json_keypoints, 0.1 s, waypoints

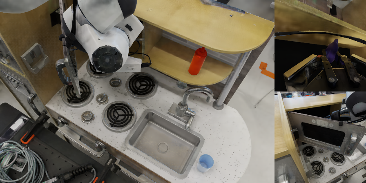R 720 113 283, 71 48 -53, -56 83 0, 25. Camera 215 -306 897, 44 30 -84, 56 -83 0
{"arm": {"points": [635.5, 56.1, 346.2, 732.8, 94.2, 283.0, 707.4, 131.9, 283.1]}}

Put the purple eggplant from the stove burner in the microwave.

{"arm": {"points": [642.0, 56.0, 335.6, 731.5, 101.5, 269.0, 720.6, 118.5, 269.1]}}
